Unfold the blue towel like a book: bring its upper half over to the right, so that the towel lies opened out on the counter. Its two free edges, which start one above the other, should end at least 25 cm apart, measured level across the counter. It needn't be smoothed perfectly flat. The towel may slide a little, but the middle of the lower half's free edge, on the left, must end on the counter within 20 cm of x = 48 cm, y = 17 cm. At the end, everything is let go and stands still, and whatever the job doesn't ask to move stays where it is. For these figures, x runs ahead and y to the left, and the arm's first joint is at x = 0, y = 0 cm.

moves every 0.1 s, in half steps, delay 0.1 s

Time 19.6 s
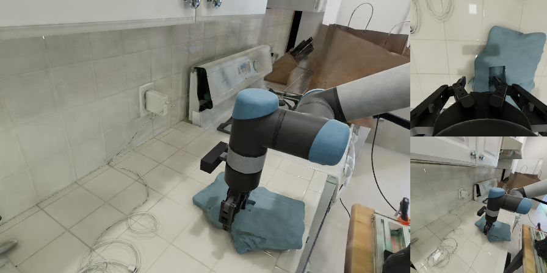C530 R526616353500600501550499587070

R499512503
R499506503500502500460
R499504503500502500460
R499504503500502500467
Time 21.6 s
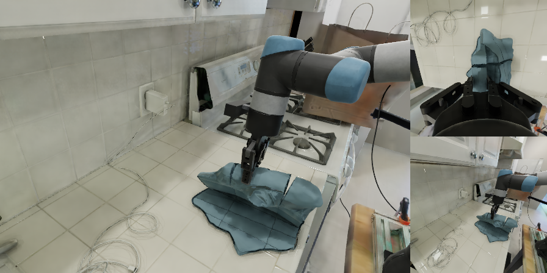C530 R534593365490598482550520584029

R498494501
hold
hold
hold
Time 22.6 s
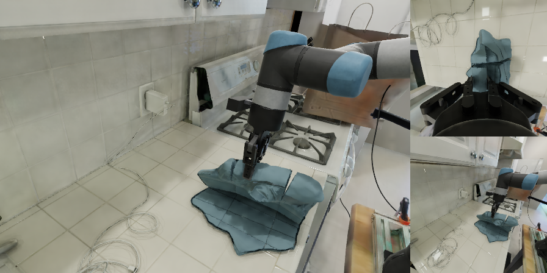C530 R535590369487597478549525584029

R580446639454500528490
R589458653448500531490
R592484660445500534490
R596508663444500535490
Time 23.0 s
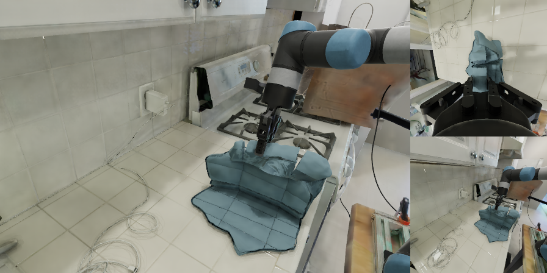C530 R545584385478589459544546577029

R593538657442502536490
R590560655440502537490
R580580635444502535490
R570594617448502531490
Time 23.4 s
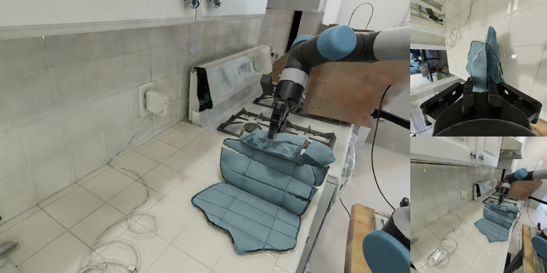C530 R556589404466572440536569563029

R554598592455502527490
R542598571464502521490
R530584550473502517490
R521572536477500513490
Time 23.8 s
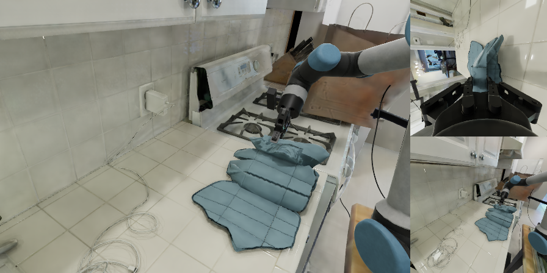C530 R562600415459557429528582549029

R515550522485500509490
R509532514489500505490
R505520506495500503490
R502510504
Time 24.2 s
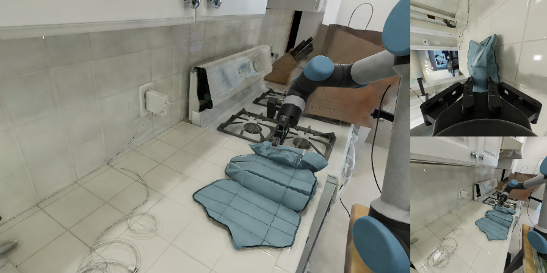C530 R564606417457551425525586544029

R501506502
R501504502
hold
hold
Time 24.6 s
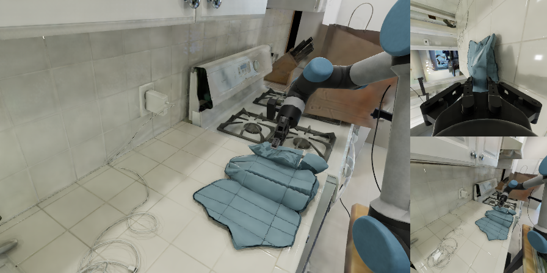C530 R564607418457550425525586544029

hold
hold
R500498500500500500540
R501498502500500500540
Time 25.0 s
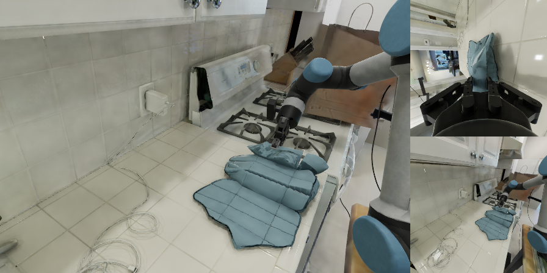C530 R564607418457550425525586543029

R501498502500500500540
R501498502500500500540
R500498500500500500540
R502500499500500500538
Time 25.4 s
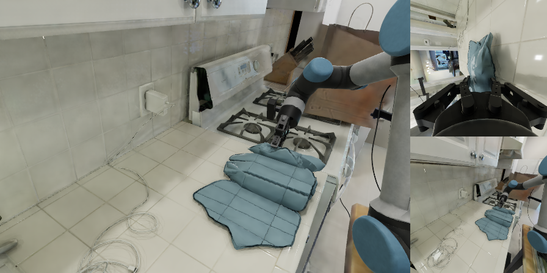C530 R564607418457550425525586544060

R506494508498500501525
R510486517498500501516
R521468535500500500514
R530450550502500499505
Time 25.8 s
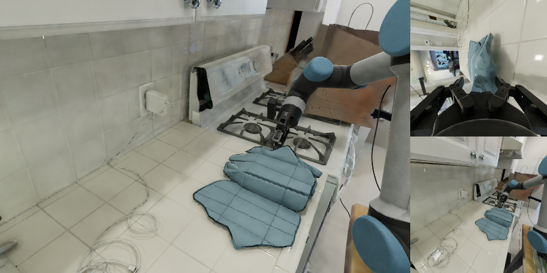C530 R565606419457550425525587543084

R532422555514500491500
R532396555525500486500
R527388543531500481500
R519386531536500479500
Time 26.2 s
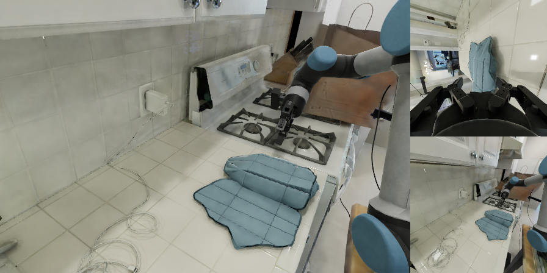C530 R568596426458556428528583548084

R513414518530500484500
R506440508521500488500
R502466504513500494500
R500482500507500497500
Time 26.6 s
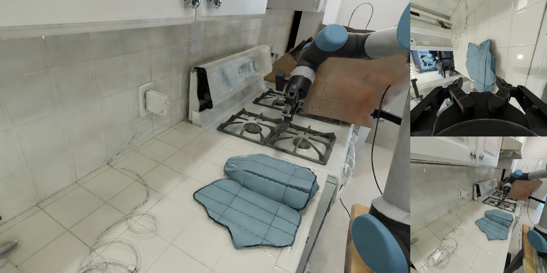C530 R570587428462566435533575557084

R500490500
R499494498
R497496499
hold
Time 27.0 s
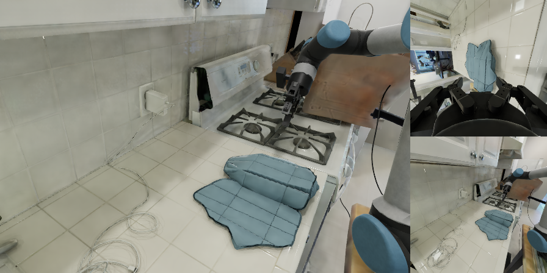C530 R570585428463567436534574558084

hold
hold
hold
hold
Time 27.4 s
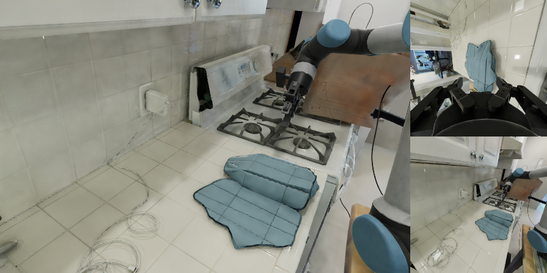C530 R570585428463567436534574558084

hold
hold
hold
hold
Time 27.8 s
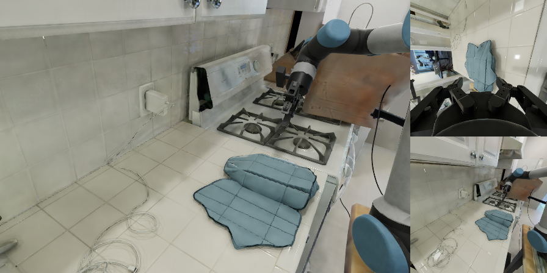C530 R570585428463567436534574558084

hold
hold
hold
hold
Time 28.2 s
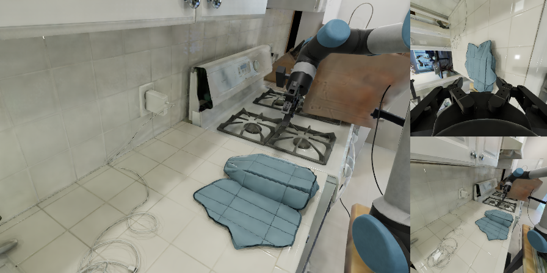C530 R570585428463567436534574558084

done
